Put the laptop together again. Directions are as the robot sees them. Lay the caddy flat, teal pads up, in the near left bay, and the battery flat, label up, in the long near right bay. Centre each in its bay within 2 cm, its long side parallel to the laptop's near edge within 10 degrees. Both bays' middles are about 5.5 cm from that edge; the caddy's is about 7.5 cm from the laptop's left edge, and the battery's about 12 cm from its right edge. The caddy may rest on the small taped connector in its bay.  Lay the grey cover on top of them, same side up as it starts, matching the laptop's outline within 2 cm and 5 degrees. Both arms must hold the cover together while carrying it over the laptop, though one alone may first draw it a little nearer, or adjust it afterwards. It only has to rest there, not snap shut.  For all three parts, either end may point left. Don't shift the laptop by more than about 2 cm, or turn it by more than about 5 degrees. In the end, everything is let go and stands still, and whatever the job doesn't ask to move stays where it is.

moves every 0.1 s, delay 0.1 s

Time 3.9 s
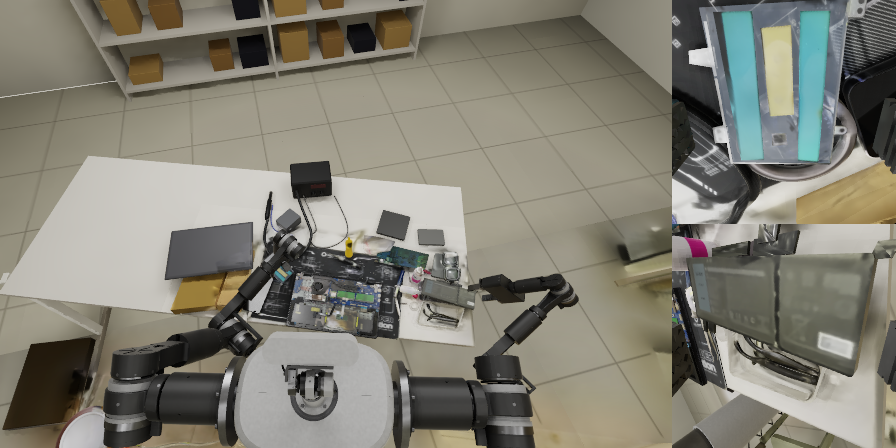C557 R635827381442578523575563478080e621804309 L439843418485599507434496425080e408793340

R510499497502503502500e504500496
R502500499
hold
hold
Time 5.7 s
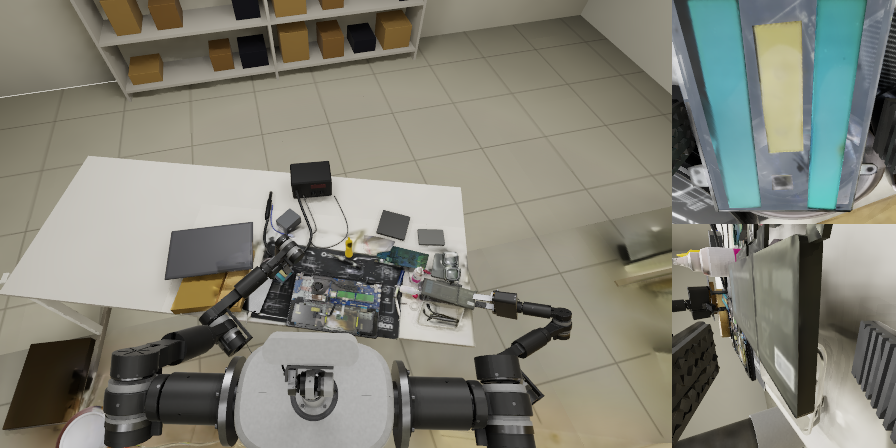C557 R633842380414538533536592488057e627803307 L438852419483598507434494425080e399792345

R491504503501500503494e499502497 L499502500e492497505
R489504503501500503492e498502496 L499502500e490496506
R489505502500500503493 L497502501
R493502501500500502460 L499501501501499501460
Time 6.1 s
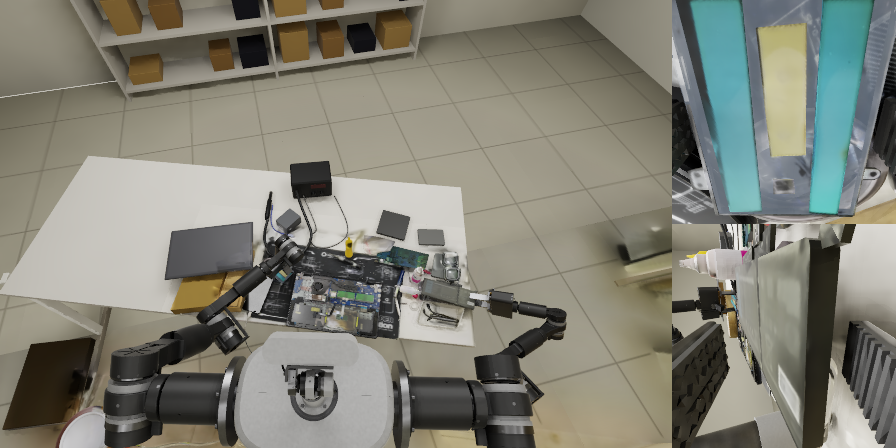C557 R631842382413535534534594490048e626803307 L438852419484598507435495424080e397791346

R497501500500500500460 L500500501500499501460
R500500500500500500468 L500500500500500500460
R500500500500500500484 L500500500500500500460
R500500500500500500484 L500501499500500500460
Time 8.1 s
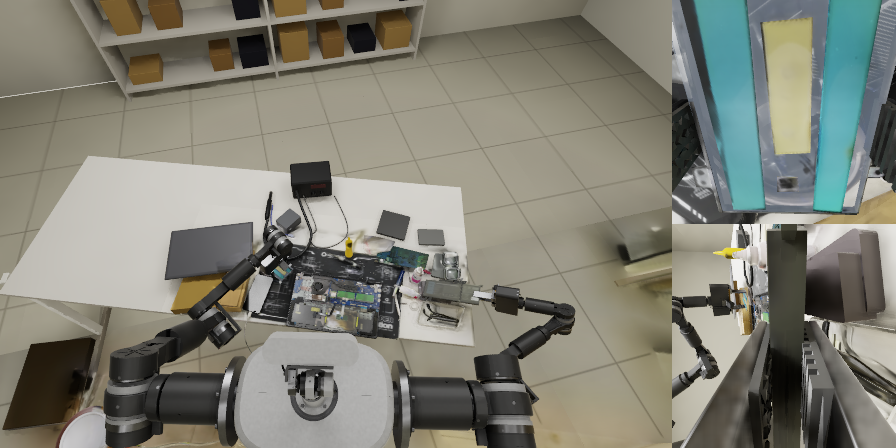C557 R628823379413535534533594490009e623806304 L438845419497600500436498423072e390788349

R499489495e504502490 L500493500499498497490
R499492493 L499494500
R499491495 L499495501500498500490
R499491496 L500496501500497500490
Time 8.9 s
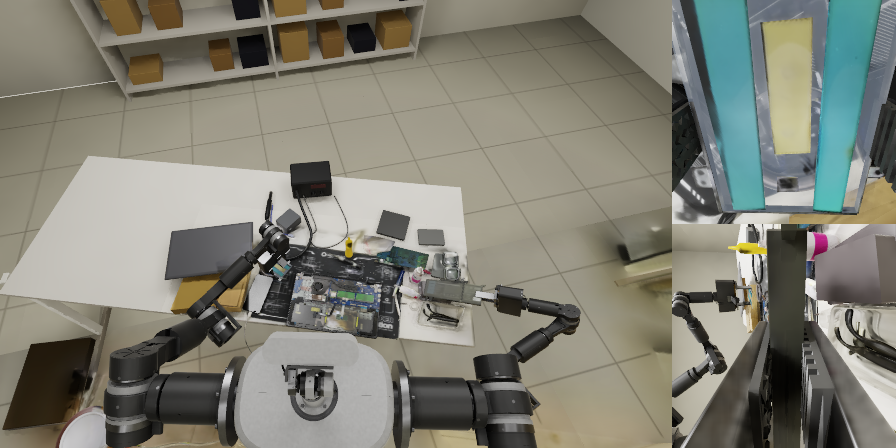C557 R627816375412534535532594490009e623807301 L437841419500600500440500420072e390787350

R500496497 L500497500e495496504
R500496498 L498497501
R499496498 L499498501500499500490
R499496498e505500493 L500498500
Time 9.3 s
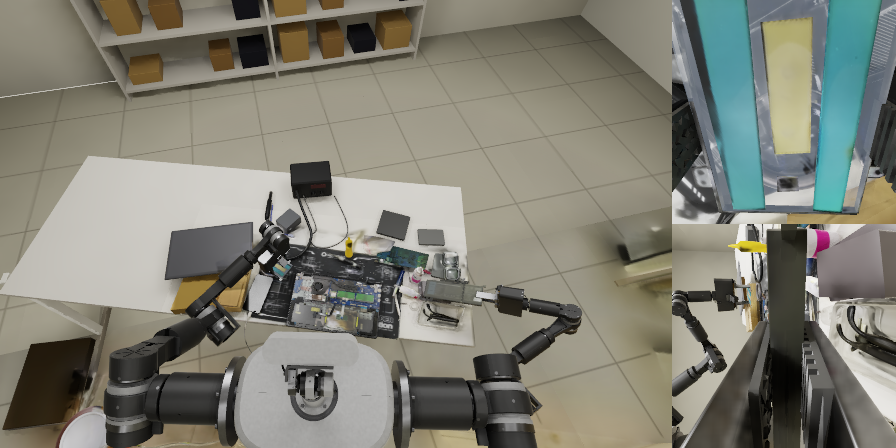C557 R627815374413534534533594490009e624807299 L438841419500600499441499419072e389787351

R500497498e506500492 L500498500500498500490
R500499497 L500498500
R500497498 L500498500
R500497499
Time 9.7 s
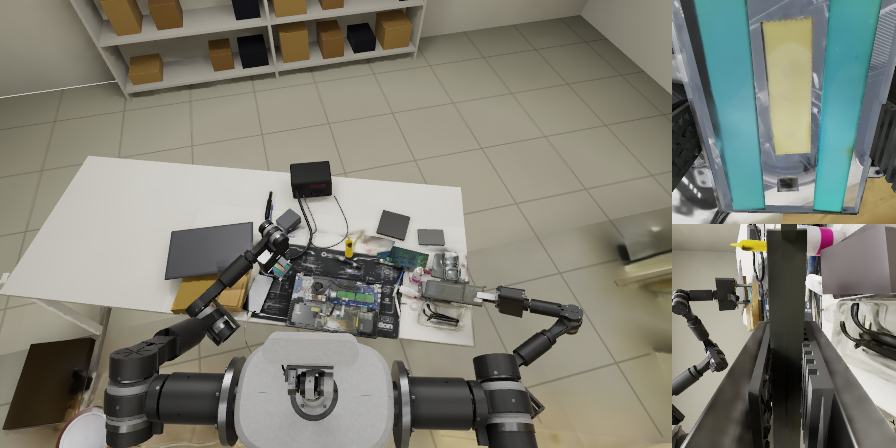C557 R626813374413534534533594490009e625807297 L437840419500600499443499418072e389787351

R500498499 L500499500
R500498499 L500498500
R500498499e505500493 L500498501500499500490
R499498499e506500492
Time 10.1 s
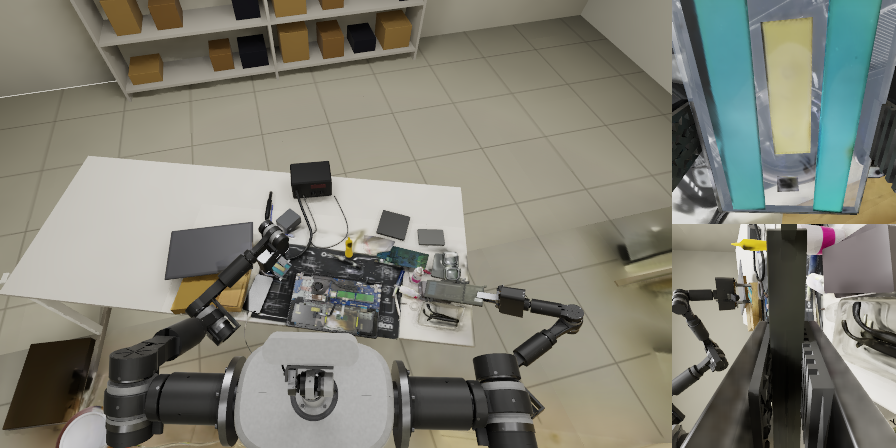C557 R626812373412534535532594490009e625807297 L437839419500600499443499418072e389786351

R500499498 Le495498502
R500498498 L500499500500499500490e494498502
R500498499 L499498500
R500498499
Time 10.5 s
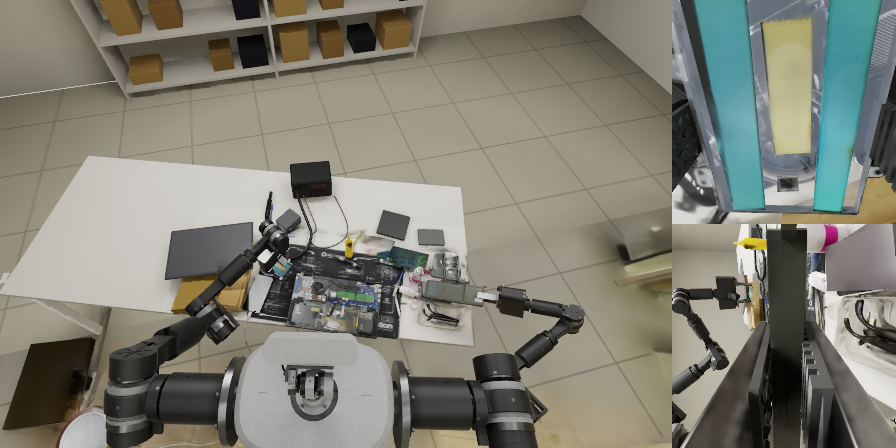C557 R626811373413534534533594490009e626807295 L438839419500600499444499417072e389786352

R500497499 L501499500
R500498499 L500499500500499500490
Re504499495
Re504499495
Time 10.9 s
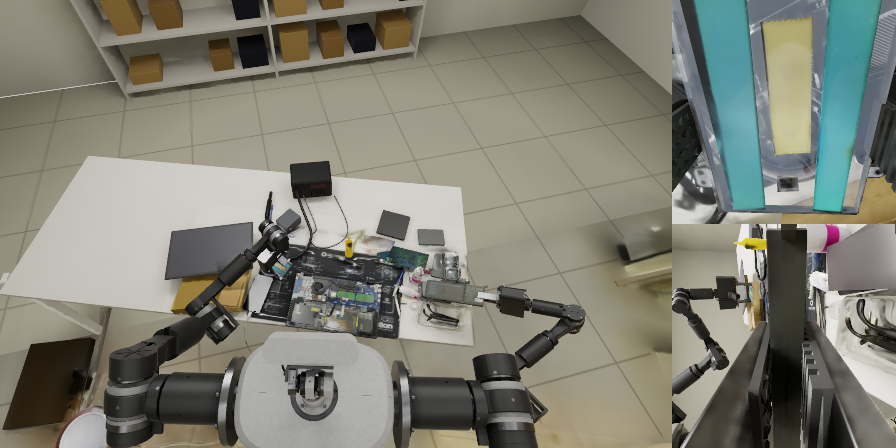C557 R626810372413534535533594490009e626807295 L438839419500600499445499417072e388786352

hold
hold
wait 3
L502501497500499500490e501502498
L508504488500497501490e503506494
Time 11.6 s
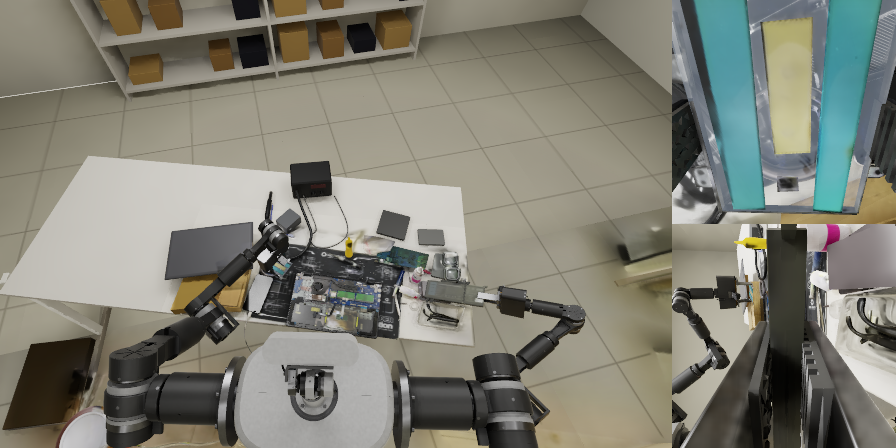C557 R626810372413534534533594490009e627807294 L438838419500600499445499416072e388786351

L517508477500494502490e507511489
L525511466500492502490e510516483
L531512456500491501490e513520478
L535512449500489501490e515522475
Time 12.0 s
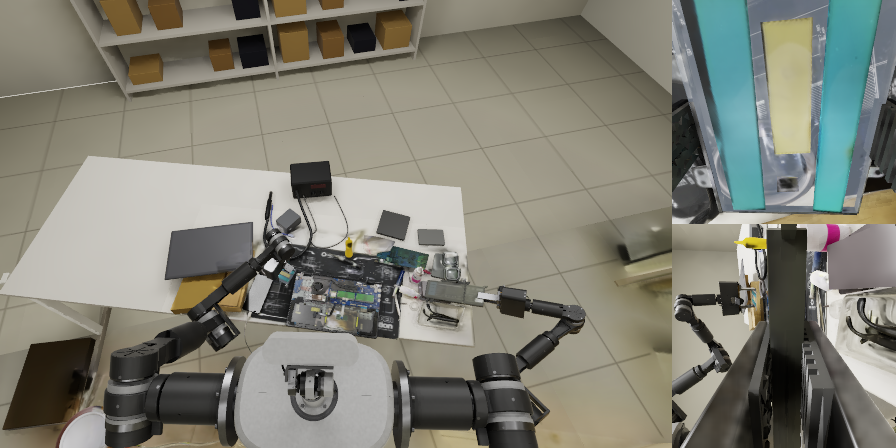C557 R626810372413534534533594490009e627807294 L444841409497600500455499411072e391791347

L537510445500488500490e516522472
L537506444500488499490e516521471
L535503445500488498490e516519471
L531501449500489498490e514516473
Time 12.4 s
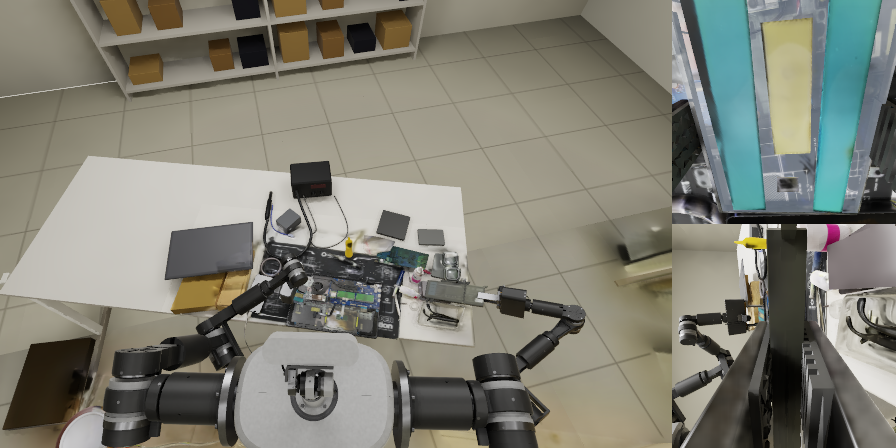C557 R626810372413534534533594490009e627807294 L457844387496600500474499403072e396799336

L526499456499491497490e512513477
L520498467499493497490e509510481
L512499480500496499490e506506488
L505500491e503502495
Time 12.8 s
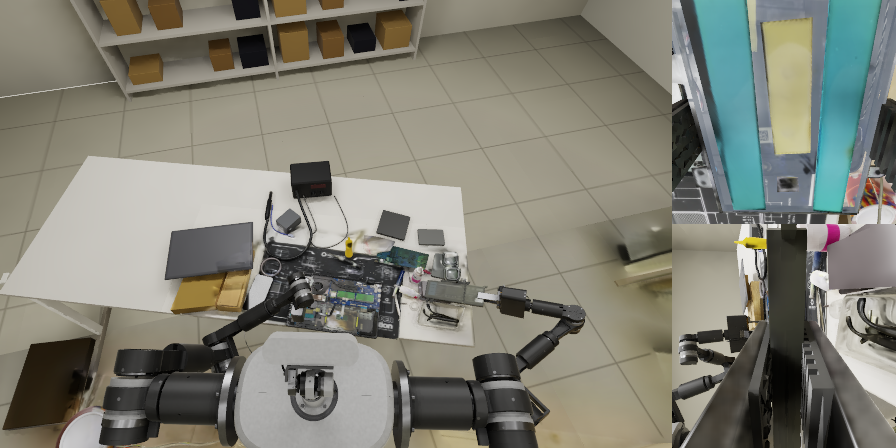C557 R626810372413534534533594490009e627807294 L466844371499600500487500401072e400804328

L501500497
hold
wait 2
R490506499500499500491e493503497
R462521495498497501491e475512490
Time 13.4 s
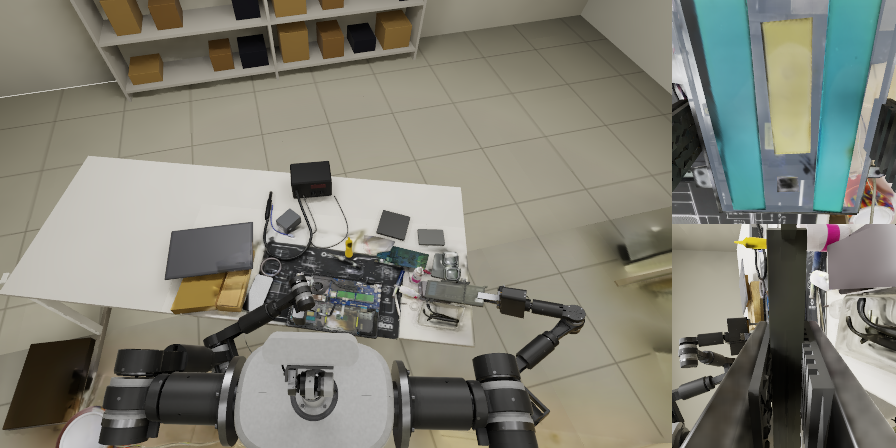C557 R625811372413535534533594490009e623808292 L467844370499600500487500401072e401804327

R427536488496495501491e451520479
R395541480496493502491e429523470
R375534475497492503491e414520464
R367518472500492504491e408512462
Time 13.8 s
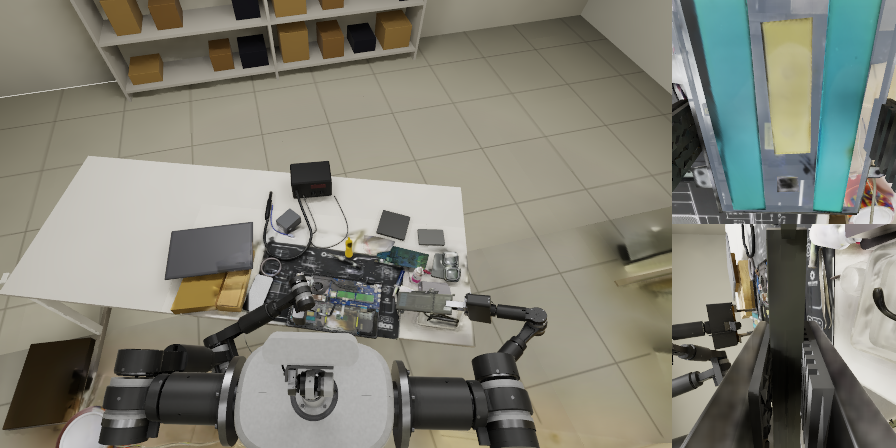C557 R594825368410536526534593488009e605814285 L467844370499600500487500401072e401804327

R372498474503494505491e409502463
R388484478504497506491e418494467
R415478484504499505491e435490475
R449482491503499504491e460492486
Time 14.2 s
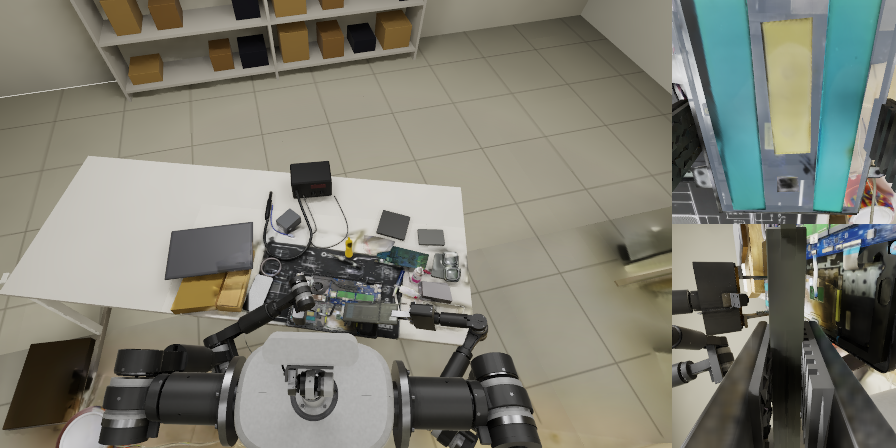C557 R542823359407530520529595494009e572815273 L467844370499600500487500401072e401804327

R480491497e484496495
R495497500
R499500500
hold
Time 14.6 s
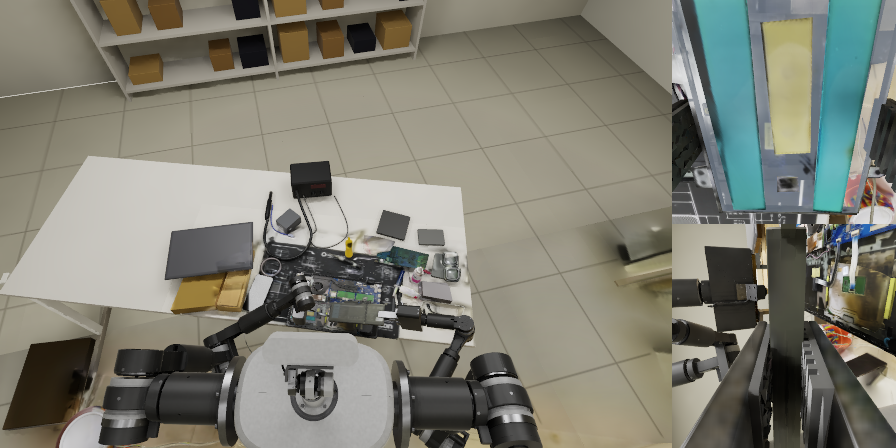C557 R537821359406528520527596496009e564814270 L467844370499600500487500401072e401804327

hold
R497505500 L501502501
R494510500500500499491 L500505501
R493512500 L499507500
R493511500e511502490 L500506499
R493511500500500499491e514502489 L500506499e505504491
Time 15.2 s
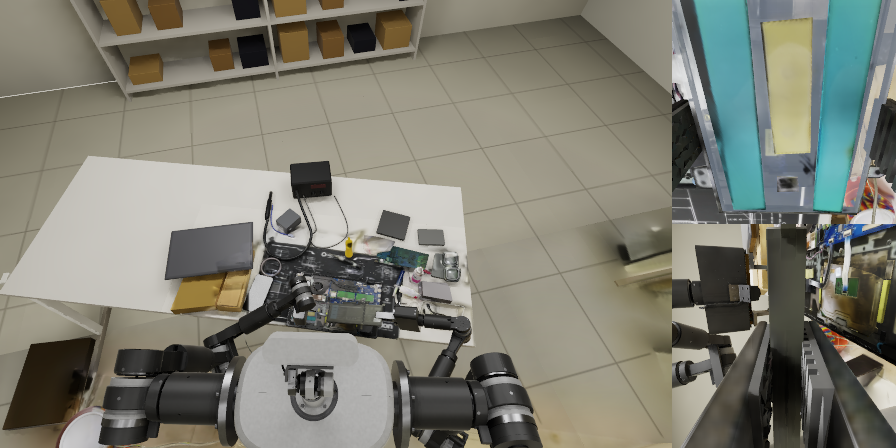C557 R534824360406528521528596496009e564813269 L467845370500600500487500401072e401805326

R494514498 L500507500e505504490
R493513499 L501507499
R493511500 L500506499
R493511500499500499491e508501494 L500505499
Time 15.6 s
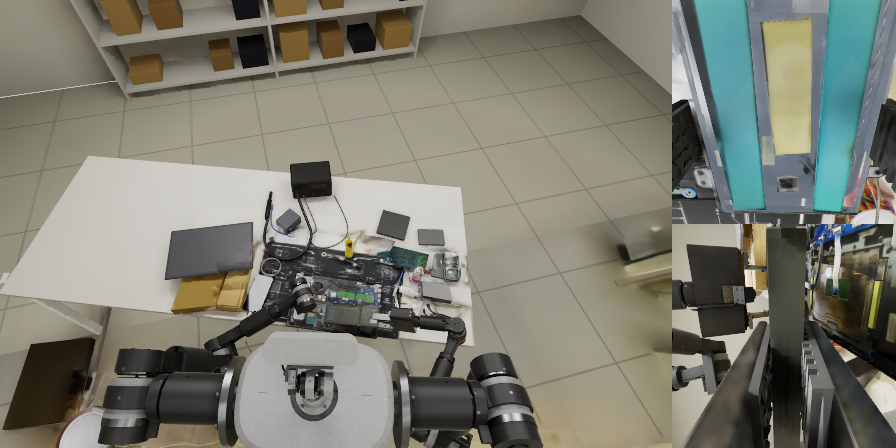C557 R532829360407530521529595496009e566814266 L467848370499600500487500401072e402806324

R492512501e510501493 L500506500
R493513499 L500505500
R492511499 L499506500e503503493
R491511500 L500507500e503503493
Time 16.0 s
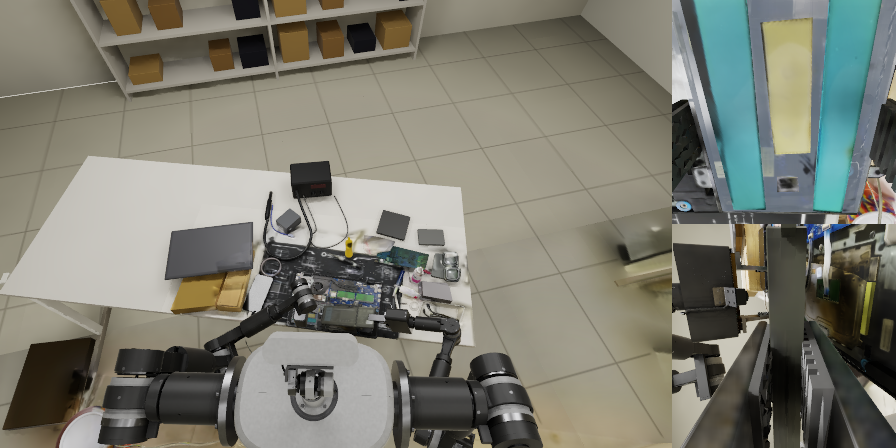C557 R529834360407530521530595496009e568814264 L467850370499600500487500401072e402806323

R494507500 L500505498
R499508500500500497504e511501496 L500501499500500500514
R502512499500500494500e514502495 L500500500500500500509
R503511497499499495490 L500500500500500500506
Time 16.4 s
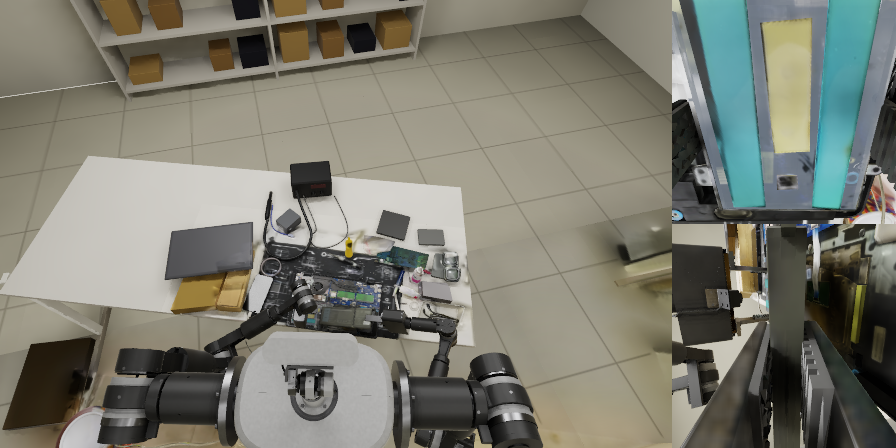C557 R527838361408533521532594496010e569814264 L467851370499600500487500401078e402807321

R502509499499500495505
R502510500499500494500
R502510499499500493506 L500496500
R502509499499500493500 L500491500
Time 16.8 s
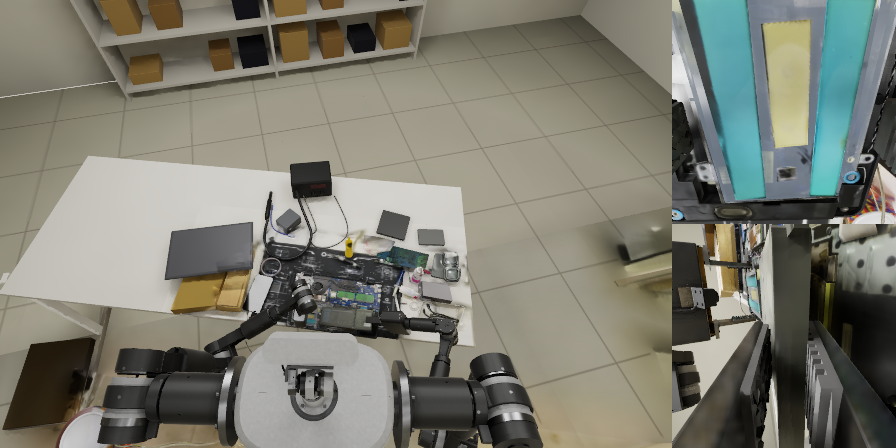C557 R528842360411542520542591494013e571814263 L466851369499600500487500401081e402807322

R501509499499500493507 L500489501
R501510500499500493500 L501489501
R501504500499500496516e508501499 L501489500
R501499499500500499516e508501499 L501489500
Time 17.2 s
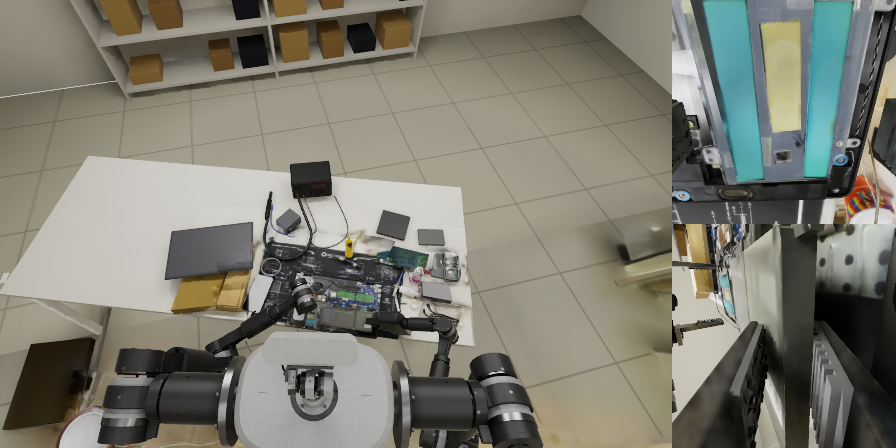C557 R528846360415550520549587492024e572814262 L466847369499600500487500401081e403806322

R504499499500499500507 L500488500
R506500499 L500486501
R508500499 L501485501
R506500499 L501489500
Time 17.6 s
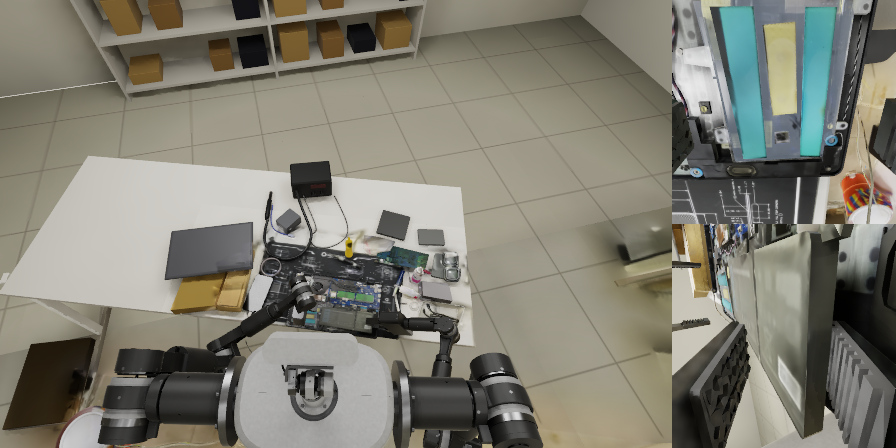C557 R530845360415550519549587493031e574815262 L466842369499600500487499401081e404805323

R505501500 L501489500
R505500500 L500487500
R505500499 L500485501
R505500499 L500485501
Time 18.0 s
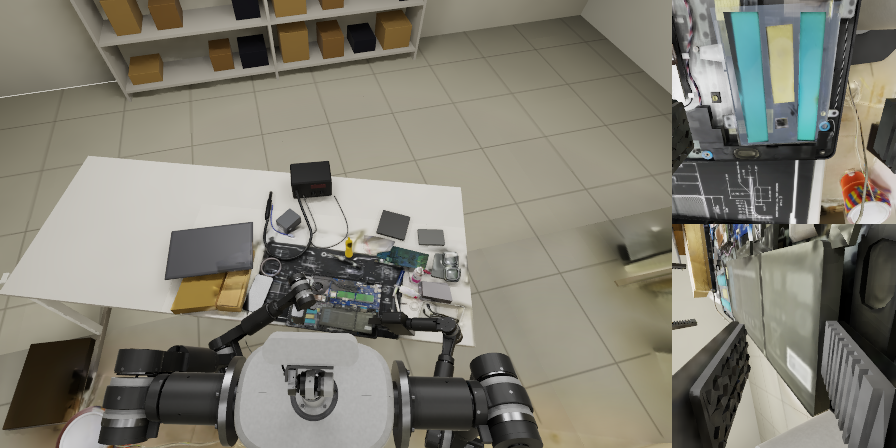C557 R532845360415550519549587493031e576815262 L466837369499600500487500401081e406804325

R506501499 L500485501
R506501500 L498486501
R505501499 L496486501
R505500499 L496486501
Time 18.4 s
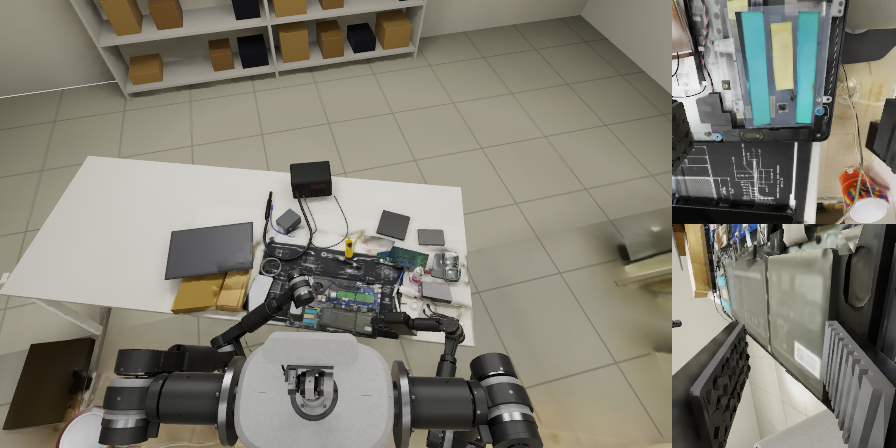C557 R534845359415550519549587493031e577815262 L465832369499600500487500401081e407803326

R505500499 L496487501
R505500500 L495487501e495496509
R503495502500501499514e507501500 L494487501e493496510
R501489503500501499514e506501502 L492488503
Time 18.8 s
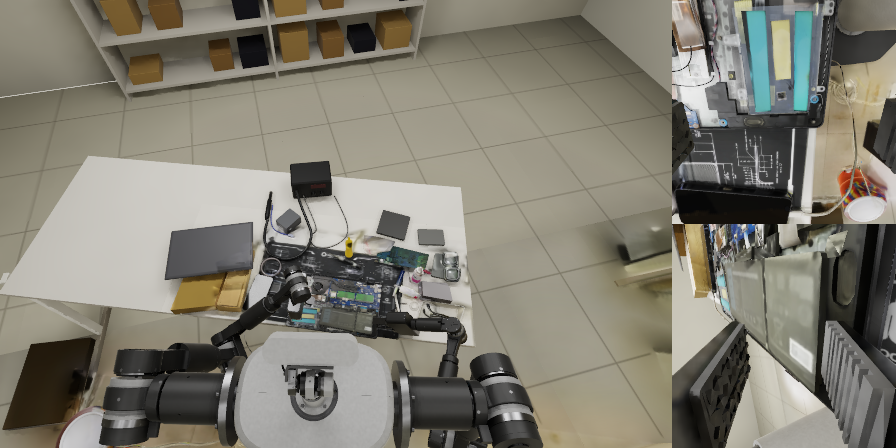C557 R536844359416550520549587492040e578815262 L464825369500600499487499401081e407802329

R501487504501499500505 L492489502
R500487505 L492489501
R500486506 L492489501
R500490504 L494492502
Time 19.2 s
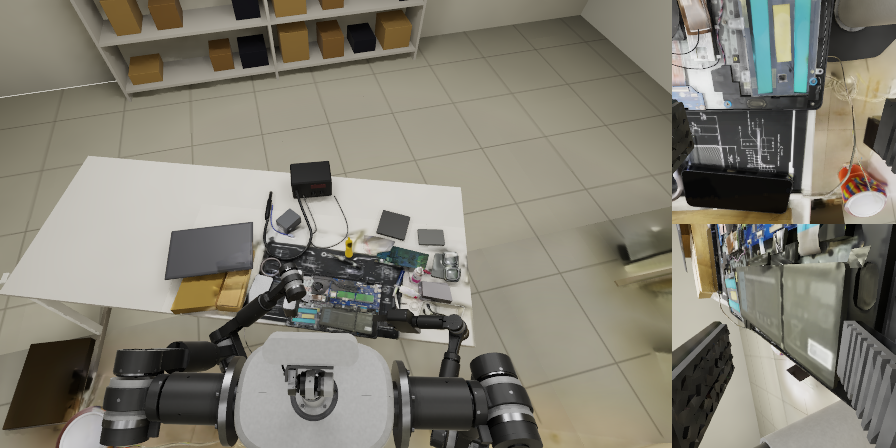C557 R536839361415550519549587493045e580815264 L460821370500600500487500401081e406801331

R500490504500500500515 L494492502
R500488504500500500515 L492491501
R500487505500500500505 L492490501e492496508
R500487505 L492490501e491496509
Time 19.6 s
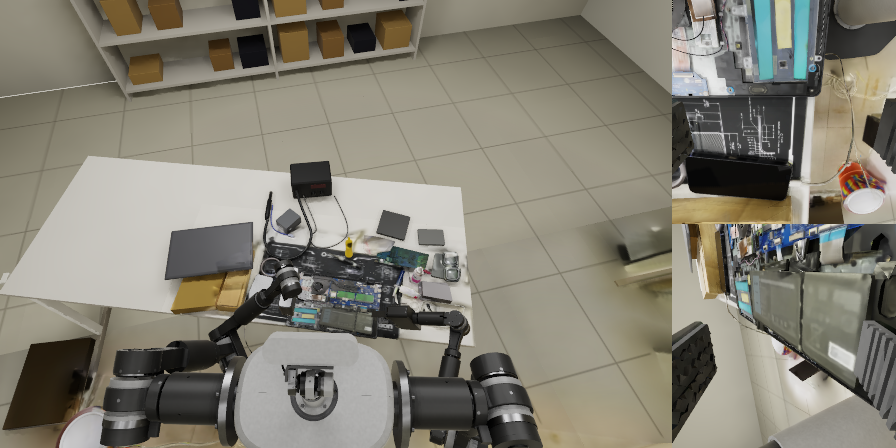C557 R536834362415550519549587492060e580816266 L458817370500600499487499401081e405800332

R500486506 L490489503
R500490504 L493492502
R500496502 L497497501
hold
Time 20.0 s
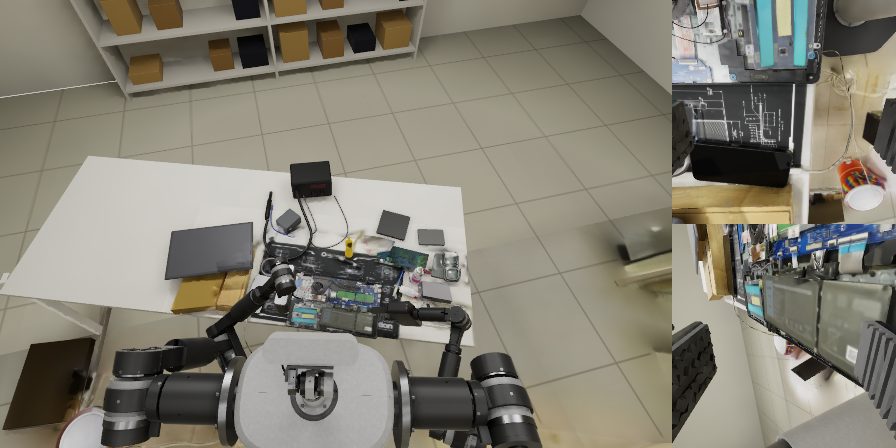C557 R536831364415550519549587493060e580816268 L455814371500600500487500401081e404799335

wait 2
L499500501500499500500e500500500
L495501505499497499500e498500501
L489503511498494499500e494500501
L482505517498491500500e491499502
L476506522498489499500e488499503
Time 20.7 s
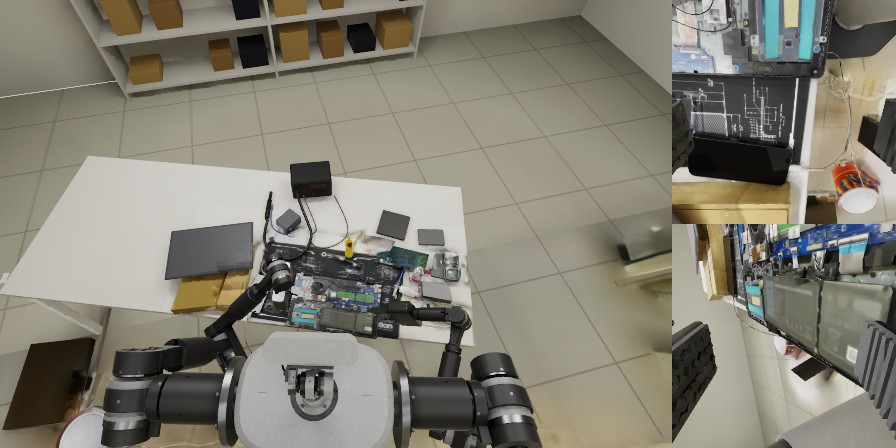C557 R536830364415550519549587493060e580816269 L451815375501600498494498400081e401799335

L470507526497486499500e485499503
L463508529496484498500e483498504
L457508532496482497500e481498504
L451508533497479497500e480498503
